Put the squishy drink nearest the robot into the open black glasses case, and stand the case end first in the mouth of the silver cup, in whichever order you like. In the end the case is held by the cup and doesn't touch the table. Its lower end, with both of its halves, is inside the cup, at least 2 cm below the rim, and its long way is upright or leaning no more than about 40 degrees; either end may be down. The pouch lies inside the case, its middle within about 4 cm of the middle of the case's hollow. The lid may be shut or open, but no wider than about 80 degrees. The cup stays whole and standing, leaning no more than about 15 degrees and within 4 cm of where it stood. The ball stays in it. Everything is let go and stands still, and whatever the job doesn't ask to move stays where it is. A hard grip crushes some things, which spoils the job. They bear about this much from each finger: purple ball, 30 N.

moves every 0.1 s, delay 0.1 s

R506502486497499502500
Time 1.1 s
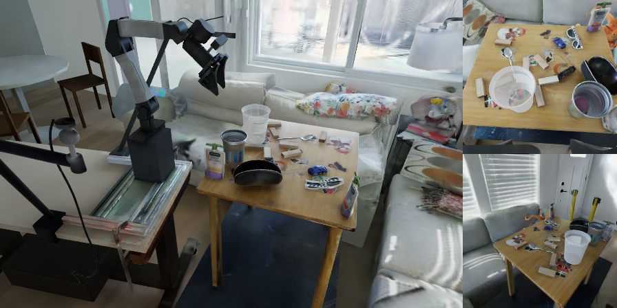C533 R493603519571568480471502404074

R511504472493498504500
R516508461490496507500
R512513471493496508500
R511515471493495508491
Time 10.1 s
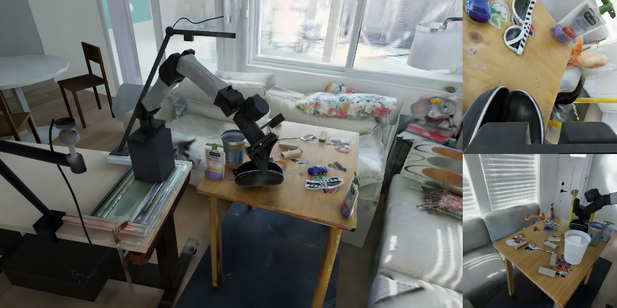C533 R529643442556569455510440421005

R503425468502513476495
R501426467506515473495
R499437473510515473495
R499451483514513474495
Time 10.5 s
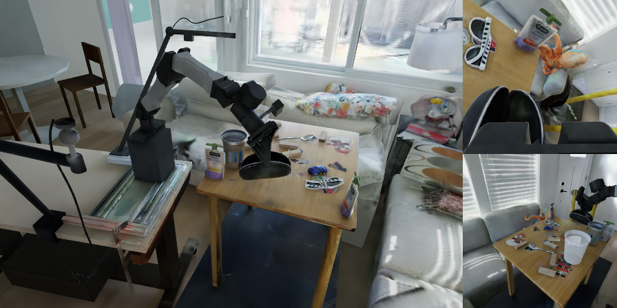C533 R529625431562558447485443420005

R499461489516512475495
R498472496520511477495
R497475499521511478495
R497476502522511478495
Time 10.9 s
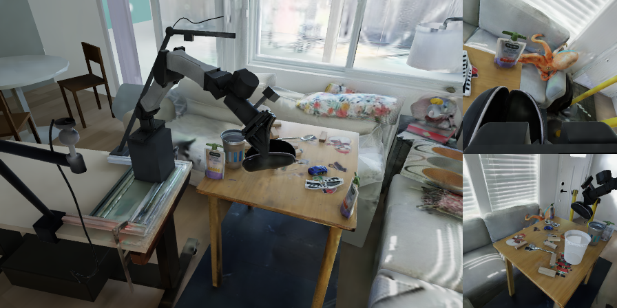C533 R528618428566553447467458416005

R497478504523510478495
R496478507524510479495
R496475509524510480495
R496471511523511480495
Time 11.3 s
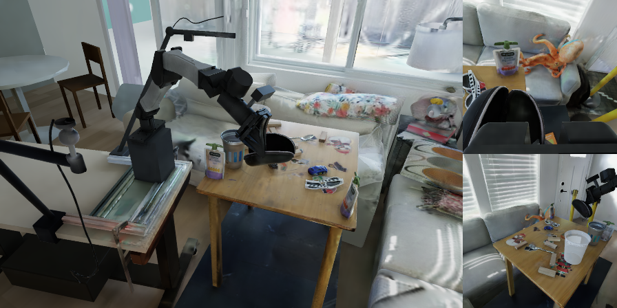C533 R525618429568556452450487414005

R497468513523511480495
R496468516523510481495
R495464518523510481495
R494460520523511481495
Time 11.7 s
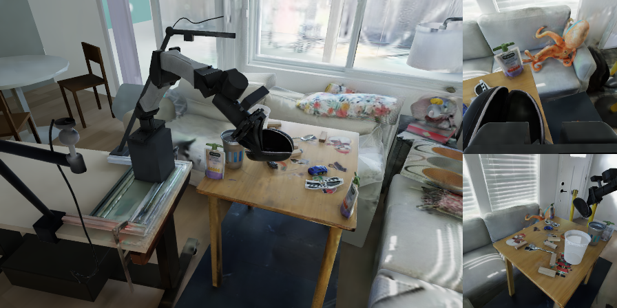C533 R524619433569559458440514421005

R493459524524511482495
R492458527524511483495
R491462530525510484495
R491466531526510485495
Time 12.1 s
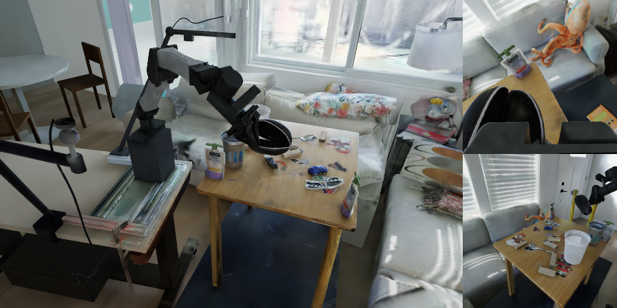C533 R523616438571560463435536433005

R490470531527510487495
R491470532527511488495
R491469532527511488495
R491467533526511488495
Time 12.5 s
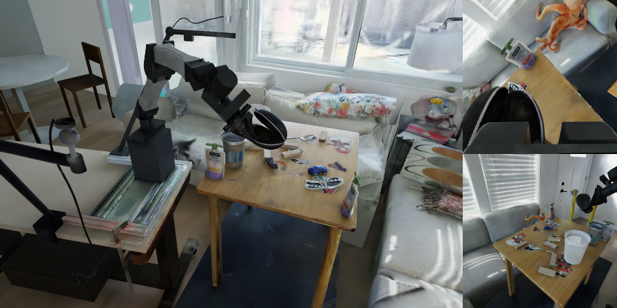C533 R521616446572564472432556453005

R490466532526511489495
R489467532527512490495
R490468532527512490495
R490469532527512491495
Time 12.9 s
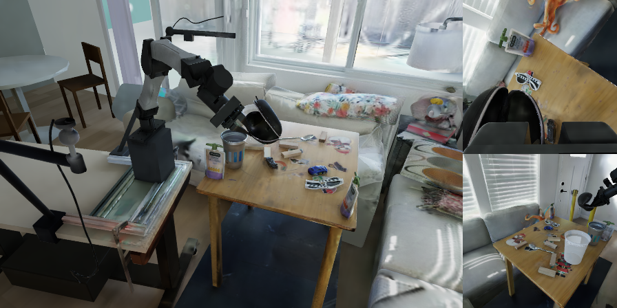C533 R518614455572566481431569477005

R489469532527512492495
R489469531527513493495
R489469530527513493495
R489469530526513494495
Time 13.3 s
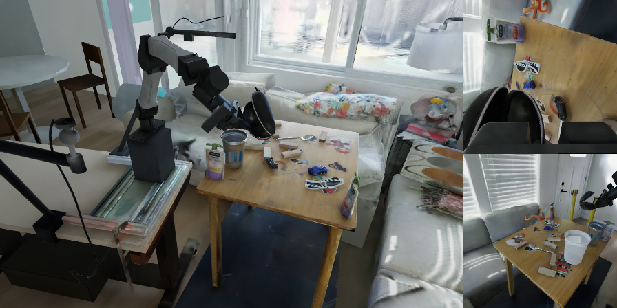C533 R516613465572569492431572508005

R488470530527513494495
R488470529527513495495
R488471529527513495495
R488472528526514496495
